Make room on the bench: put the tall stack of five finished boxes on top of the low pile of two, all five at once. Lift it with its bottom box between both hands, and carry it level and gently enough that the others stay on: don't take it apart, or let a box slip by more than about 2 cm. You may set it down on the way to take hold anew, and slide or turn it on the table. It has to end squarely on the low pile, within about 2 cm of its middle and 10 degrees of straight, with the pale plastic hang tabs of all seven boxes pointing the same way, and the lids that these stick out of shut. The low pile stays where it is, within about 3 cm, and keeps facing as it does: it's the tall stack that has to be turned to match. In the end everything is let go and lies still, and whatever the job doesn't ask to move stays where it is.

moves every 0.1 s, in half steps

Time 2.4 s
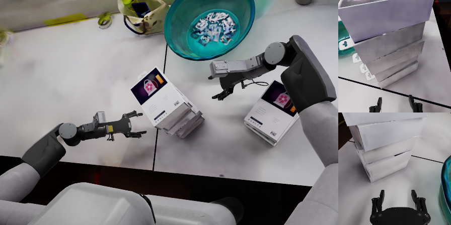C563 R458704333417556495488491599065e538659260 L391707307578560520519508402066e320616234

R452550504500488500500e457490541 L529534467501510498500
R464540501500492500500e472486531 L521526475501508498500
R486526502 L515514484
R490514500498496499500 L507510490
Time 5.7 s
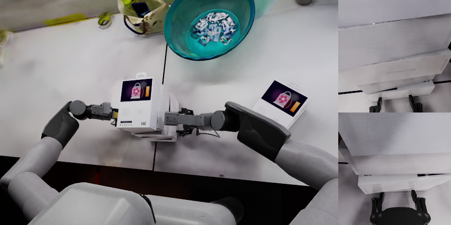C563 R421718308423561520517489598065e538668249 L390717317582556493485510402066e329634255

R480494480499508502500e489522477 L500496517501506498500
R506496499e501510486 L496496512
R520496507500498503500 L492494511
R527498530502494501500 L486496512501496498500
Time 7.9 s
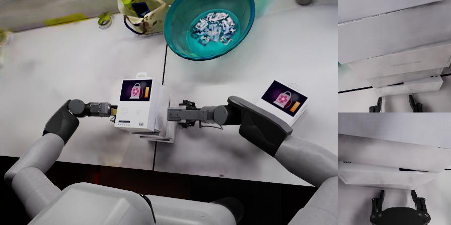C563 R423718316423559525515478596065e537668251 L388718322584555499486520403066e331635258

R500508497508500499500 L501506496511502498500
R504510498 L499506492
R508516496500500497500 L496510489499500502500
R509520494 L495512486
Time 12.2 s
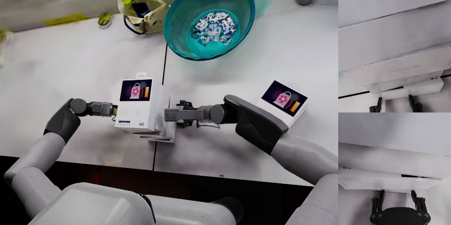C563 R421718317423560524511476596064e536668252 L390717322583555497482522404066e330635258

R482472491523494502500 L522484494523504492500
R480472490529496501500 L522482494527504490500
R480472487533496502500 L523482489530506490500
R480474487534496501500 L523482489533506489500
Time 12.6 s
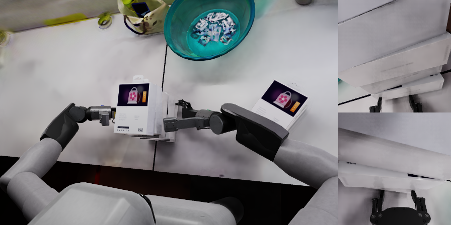C563 R421716318425556536510456589064e538668250 L390716322585553508483542411066e328633254

R481474486534494501500 L522484487533504489500
R481476486534494501500 L522484487531504488500
R480480487532498504500e499516477 L525486486528504486500
R478482486530500507500e495520474 L525490486526500485500
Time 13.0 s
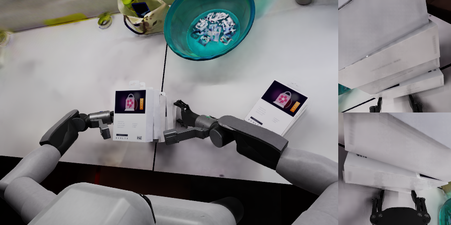C563 R421714318427547549509435576064e539669247 L390714323587545521487563423066e326633250

R478486483517502510500 L526494485515498486500
R479488482507502510500 L526496482504498488500
R478488483503504510500 L526496482500498490500
R476488482502504511500 L523498482500498490500
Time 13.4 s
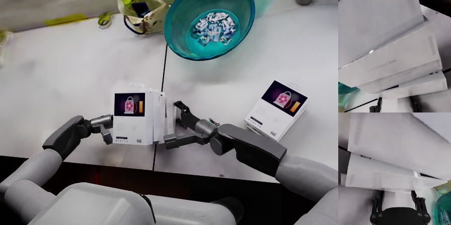C563 R421714318428541556516431570064e538671243 L391714323588538529495567426066e326634248

R475488484502504514500 L526498482501498488500
R475490484502504514500 L526498482500498487500
R475484484496500512500 L528494483496502489500
R475480484493496510500 L529492481492506494500
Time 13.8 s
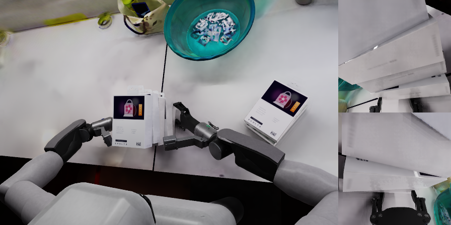C563 R420714318429537559523432570064e537673241 L391713322588535532501567426066e326634247

R477472481490494510500 L531486478488508496500
R478466479487492510500 L532478477486508495500
R483456480484492511500 L537468477485508496500
R486450482484494511500 L540464480482508497500
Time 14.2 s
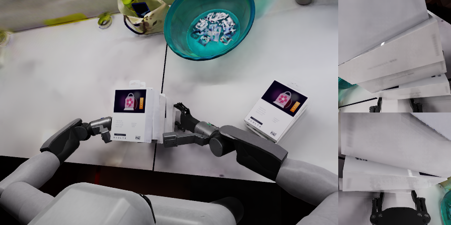C563 R420713316427542554523442578065e539672241 L392712320587540528500558418066e325631246

R495444484484494511500 L546456482484508495500
R502442484484494511500 L550454483484508495500
R512438487487494510500 L558448486488508496500
R520436490491496508500 L561444488491506496500
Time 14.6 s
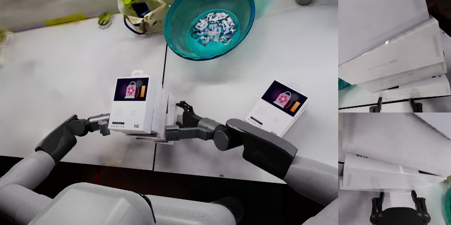C563 R425706314425547547524453585065e543669240 L397706319587544523499547412066e323627245

R525438493498496506500e526486485 L562442491496506495500
R525440496502496507500e525486483 L560442492502506494500
R526446495502498507500 L560448492502506494500
R528448496 L560450492501506496500
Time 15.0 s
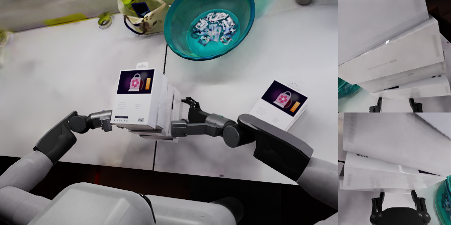C563 R433698314425547547525454585065e549665237 L405698319587544522499546411066e323624243

R530450497 L560452492502506497500
R531452498 L559454494504504495500
R534456498 L562458494504504495500
R534458498 L562462494501504496500
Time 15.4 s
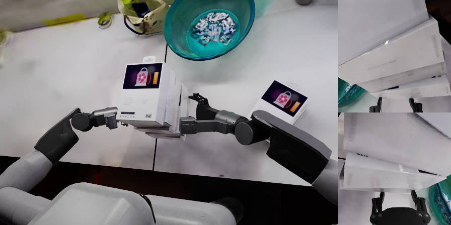C563 R442693315424546547525454585065e555660234 L414693319587545522499546411066e322624243

R517470498 L545470493501506496500
R500480497 L528480493504506495500
R489482494 L518488493502504497500
R488482496 L516488492
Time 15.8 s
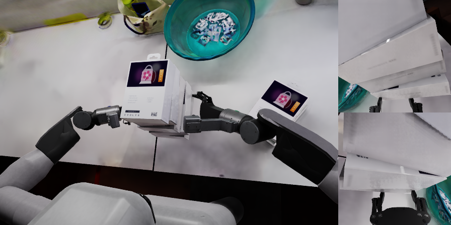C563 R444692315425546547525454585065e557658233 L416691320587544522499546411066e323624244

R488482496 L516488492
R488482496 L516488492501504496500
R488482496 L516488492501504496500
R488482496 L516488492501504496500
R486482495 L516488492501504496500
R486482495 L516488492501504496500
R488482496 L516488492501504496500
R488482496 L516488492501504496500
R486482495 L516488492501504496500
R491482496 L520488493501504496500
R495482496503498502500 L522488494501506496500
R507480498503502502500 L534484498501508496500
R516476499502504504500 L546482502502510497500
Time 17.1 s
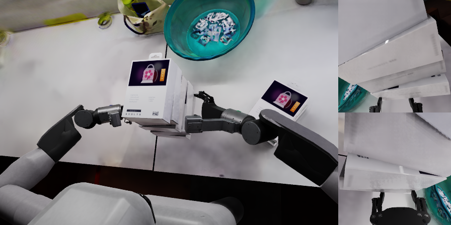C563 R447691315426547548526454585065e559657231 L419691320587544520498546411066e324625246

R534476501502506504500 L565480506502514497500
R549476501504510505500 L578478508501518496500
R566474502504514505500 L597476510501520496500
R579476501502516504500 L610476509502522497500
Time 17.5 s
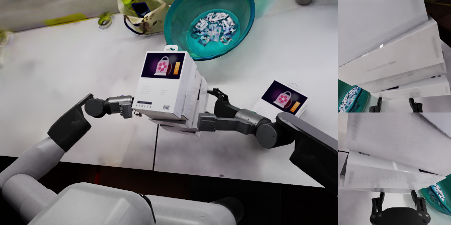C563 R460689316430546555534454582065e564650224 L432690324588545512489545412066e328631255

R587476497502516504500 L620474506504524495500
R592478493505518504500e532432439 L625474503504526495500
R593480489503518502500e530420443 L627476497501526496500
R594484485502518504500 L626478491501526496500
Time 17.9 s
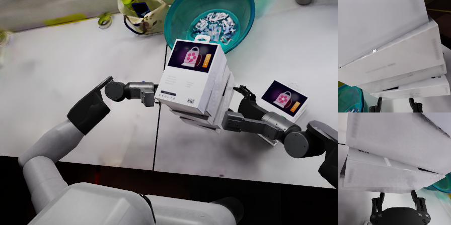C563 R480687315438544565546454576065e571634214 L454687327589545500477546414066e340638270

R591486481503518502500 L627480487501526496500
R591490478502518501500 L625484483501526498500
R589490474502516501500 L624486477501526498500
R589492471502516501500 L623488472500526497500
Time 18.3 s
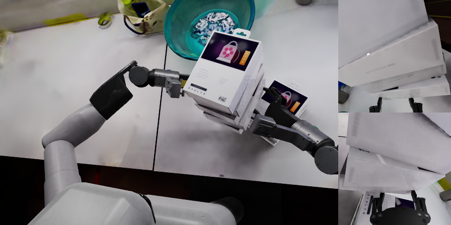C563 R500686311447543573557454568065e573612209 L476686326588545487465546419066e356642283

R585494469502516501500 L621490468500524497500
R581496468502516501500 L617488467501524496500
R567496470502514501500 L602486466501522496500
R557496473500512503500 L591486465501520496500
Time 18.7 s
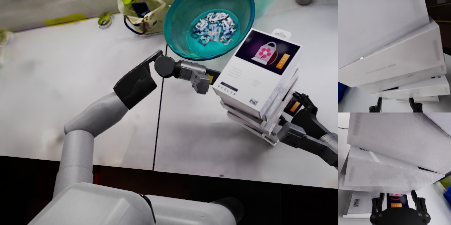C563 R517687305457543579565454561065e570596208 L495687323586546476455546424066e373643290

R539494481500508503500 L570486470501516496500
R527494487502506501500 L556488474501514496500
R510490493 L539488477501510496500
R500490497 L528488479500506497500
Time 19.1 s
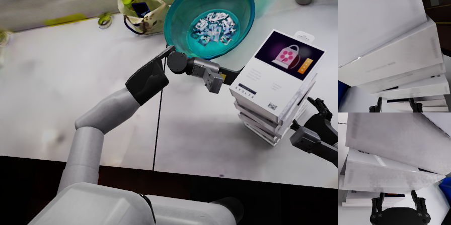C563 R524688302461544581567454558065e569592208 L502687321584546472451546427066e382644292

R492488501 L519486481498506496500
R489488502 L515486484498506496500
R488486503 L513486482501504496500
R488486503 L513486482
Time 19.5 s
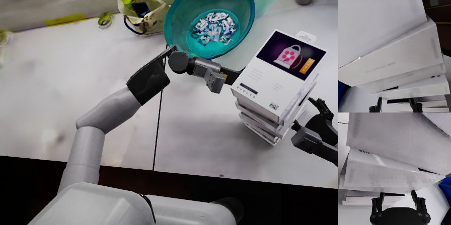C563 R524688302461544581567454558065e569592208 L503687321584546472450546427066e383644292

R486488505 L512486484499504494500
R485488504 L512486484498504496500
R485488504 L512486484
R486488505 L512488484
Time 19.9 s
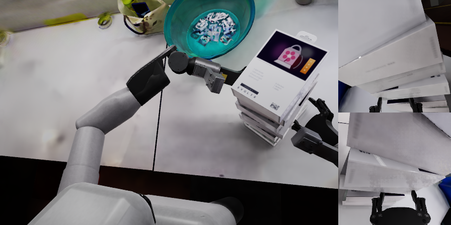C563 R524688302461544581567454558065e569592208 L503687321584546472450546427066e382644292

R486488505 L512486484500504497500
R486488505 L512486484500504497500
R486488505 L512486484499504494500
R486488505 L512486484499504494500
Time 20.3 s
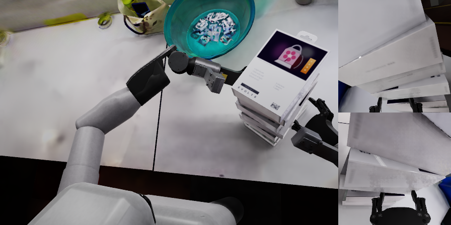C563 R524688302461544581567454558065e569592208 L503687321584546472450546427066e382643292

R486486505 L512486484499504494500
R485486504 L512486484500504497500
R485486504 L512488484500504497500
R485486506508498499500 L515488484504504491500
R487486510514498495500 L516488485511506486500
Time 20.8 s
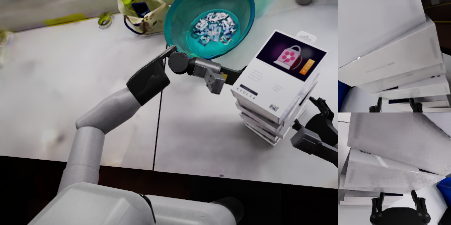C563 R525687302462543582566450556065e569592208 L504687322585545473452550428066e382644292

R484492511515498496500 L518494483512506487500
R483496512515496496500 L519496481510504490500
R483498510512496497500 L519498477510504490500
R483498510512496497500 L519496474511506488500
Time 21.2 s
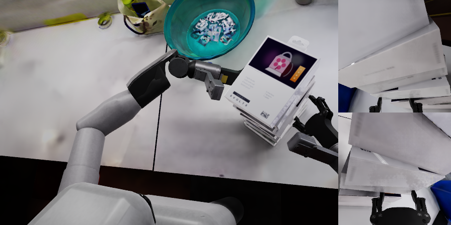C563 R525689304464538585562442552065e570597208 L504689324588543479455558432066e381645291

R482494507512498497500 L519492471510506487500
R484492505511498498500 L517490470508506489500
R482490504510498500500 L517488468507506490500
R482488504508496499500 L515486466506506492500
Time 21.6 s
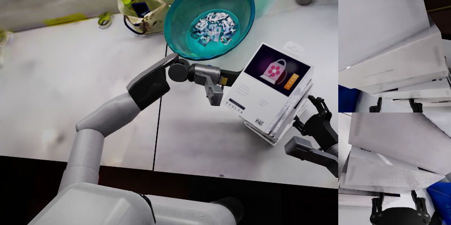C563 R525690304466535587560437549065e571599208 L504690324590541483459565436066e380646291

R483490502501492498500 L512486467502512497500
R483490500496488499500 L511486468500516503500
R485490496493484500500 L513488470501520508500
R488490496490482500500 L516486472500522510500
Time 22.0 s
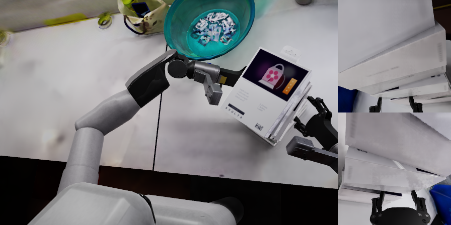C563 R525691303461542582555438557065e571597208 L503690323586546478450562440066e382644292

R487488500493484500500 L516490475500520510500
R488480506498486499500 L515490479501518506500
R487480508496490505500 L517490478496514505500
R484482508494494511500 L517490478491508506500
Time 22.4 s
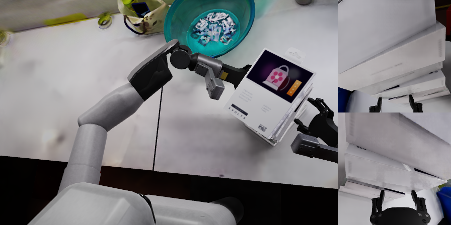C563 R526692302456548576551443565065e570594208 L502690324580553471442557442066e387641294

R483486510490496517500e502508491 L517494478486506509500
R484488508486496522500e503512490 L518498479482506511500
R486488509484498525500 L521502481488506506500
R487490510481498526500 L522506484496506499500
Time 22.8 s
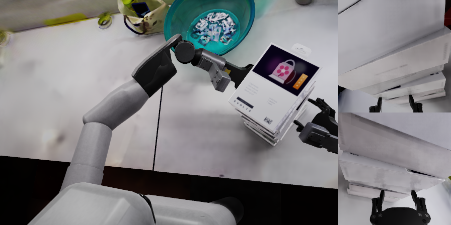C563 R525693302449552569557461572065e570596207 L503692324576556466437547438066e392640294

R486490512485496521500 L518504483496506499500
R489490512489496519500 L519504481494504501500
R491494508491498516500 L515504484494504501500
R494496508492500511500 L510506487493504502500
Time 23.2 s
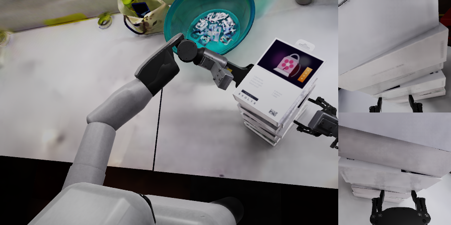C563 R525694302443554562560476576065e571598208 L503695324574557465436544437066e395640294

R492496507495500506500 L508502486
R494494505 L509500484
R492494504 L509498484
R492494504 L509498484
R492494504 L509498484
R492494504 L509498484
R492494504 L509498484
R492494504 L509498484
R492494504 L509498484
R492494504 L509498484
R492494504 L509498484
R492494504 L509498484
R492494504 L509498484
R496496502503502502500 L504500491498500499500
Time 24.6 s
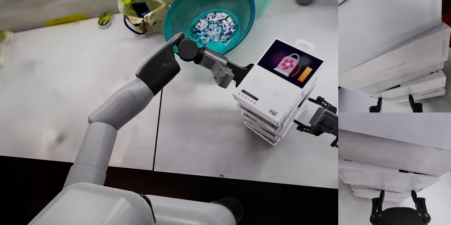C563 R526694302443554561561478576065e571599208 L503695325574557464436543436066e396641294

R501496498503504502500 L499500494498498499500
R509498492503510500500 L490500503498492496500
R517502488503514500500 L482502511498488496500
R529498474500508500500 L456498522500482497500
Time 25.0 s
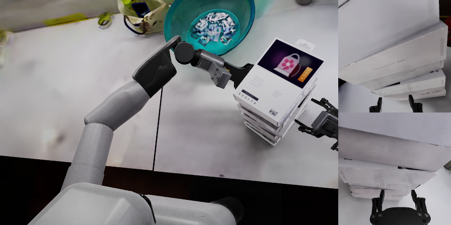C563 R528693300446552566566477572065e570596208 L501695326577555469442543432066e390641294

R541492468 L438486526498478499500
R549488474 L437482521500478500500
R547488480 L450480513500480500500
R542486484 L458482506500482500500
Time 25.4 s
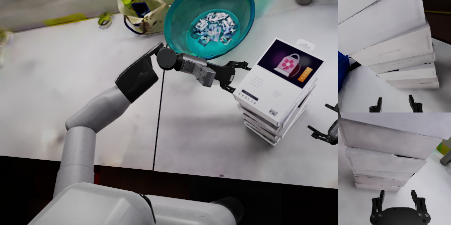C563 R536691295446553566566477572065e568590207 L490691331581555481453543423066e375640292

R541484485e494488485 L461482506500482500500
R537484487e494492481 L466484502500486500500
R534482495 L471486499501488498500
R524486498 L478490499500490497500
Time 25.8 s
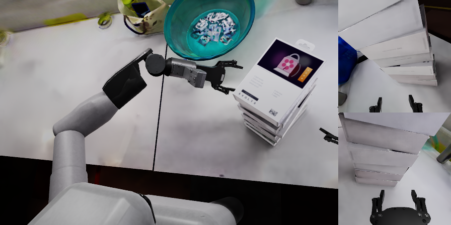C563 R542688293447553566566477572065e567588205 L484688332583555490462544419066e366639289

R518490499 L484494498498494499500
R513494500 L491496498
R510496500 L496496499500498500500
R504498501e501506488 L497498500
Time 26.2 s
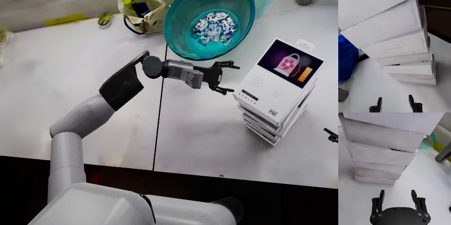C563 R544688292447553566566477572065e567587205 L482688332583555492463543418066e363639288

R504498501e501506488
R502496504
hold
hold
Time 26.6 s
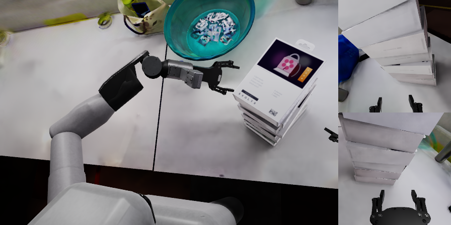C563 R544687292447553566566477572065e567588203 L482687332583555492464544418066e363639288

hold
hold
hold
hold
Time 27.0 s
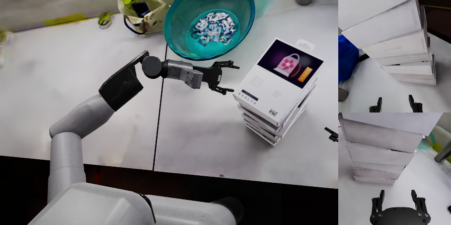C563 R544687293447553566566477571065e567588203 L482688332583555492464544418066e363639288

hold
R498502503499496502500
R495504506498492503500
R489504522493486510500
R483508530488480513500
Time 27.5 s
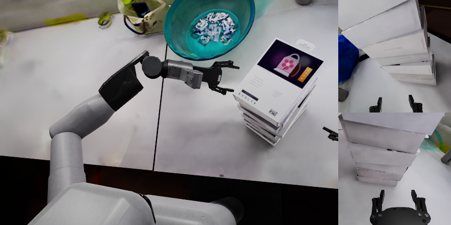C563 R542688294439554559561484578065e569594205 L482688332583555492464544418066e363639288

R481506539489476514500
R482506541489474514500
R478506546489476514500
R472504551492476514500
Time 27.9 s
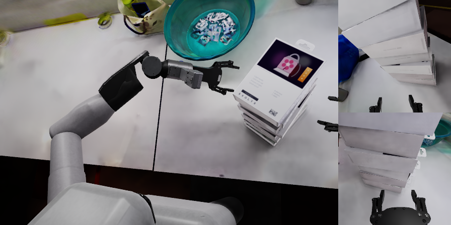C563 R538691300425553540546498589065e573612208 L482688332583555492464544418066e363639288

R457502551499480512500
R449498552503484510500
R460496527504490505500
R475492514505496504500
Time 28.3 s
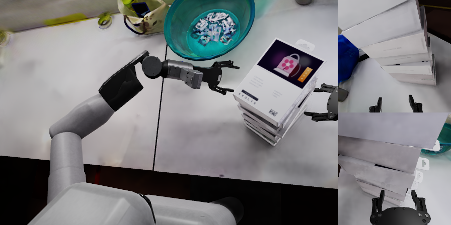C563 R530691307419549532537501593065e572628213 L482688332583555492464544418066e363639288

R487498498
R489498494
R493500492
R493500492
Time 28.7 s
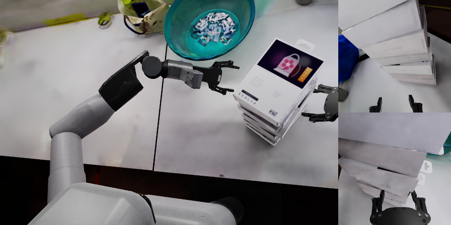C563 R529691306418548532537500593065e573628213 L482688332583555492464544418066e363639288

R493502492
R495500494
R496500495
R498500496
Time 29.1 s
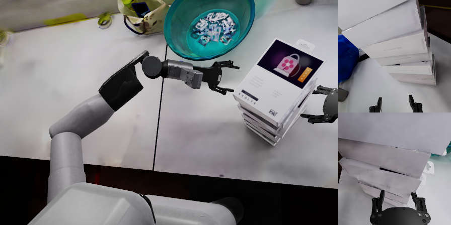C563 R528691306419548532537500593065e573626212 L482688332583555492464544418066e363639288

hold
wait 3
R522500501498504499500
R548498503498506499500
R556494492498512496500
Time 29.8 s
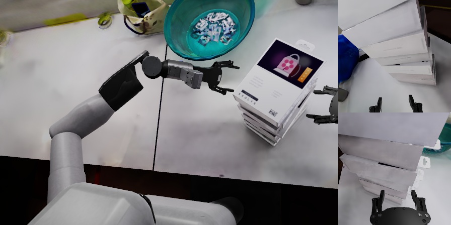C563 R533690305420549534539501592065e573624212 L482688332583555492464544418066e363639288

R549488481499514494500
R541490468498512493500
R538490469496514495500
R530492473496512495500
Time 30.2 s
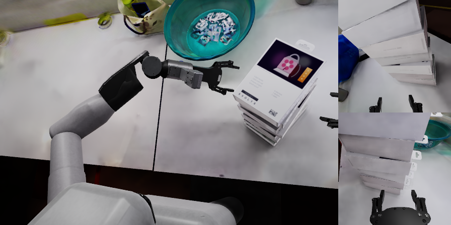C563 R541687301425551541548500588065e573612208 L482688332583555492464544418066e363639288

R524494478496508495500
R515494486
R512496494
R506498499
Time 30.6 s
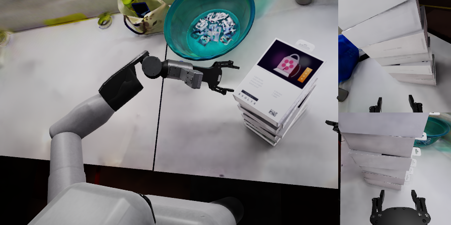C563 R543686298426553542550500587065e572607207 L482688332583555492464544418066e363639288

R504500501
R503500502
R503500502
R503500502
R503500502
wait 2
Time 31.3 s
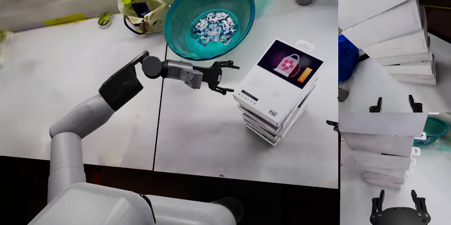C563 R543686298426553542550500587065e572607207 L482688332583555492464544418066e363639288

hold
hold
hold
hold
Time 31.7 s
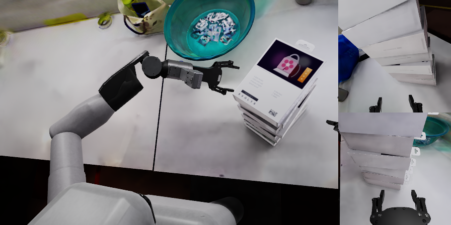C563 R543686298426553542550500586065e572607207 L482688332583555492464544418066e363639288

hold
hold
hold
hold
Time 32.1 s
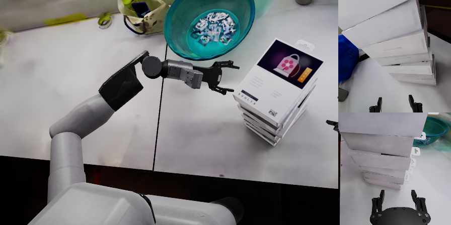C563 R543686298426553542550500586065e572607207 L482688332583555492464544418066e363639288

hold
hold
hold
hold
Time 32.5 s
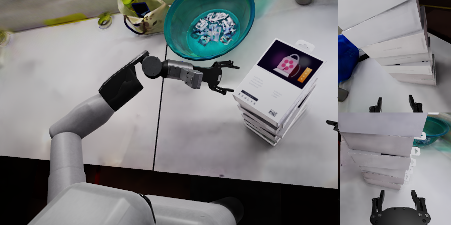C563 R543686298426553542550500587065e572607207 L482688332583555492464544418066e363639288

done
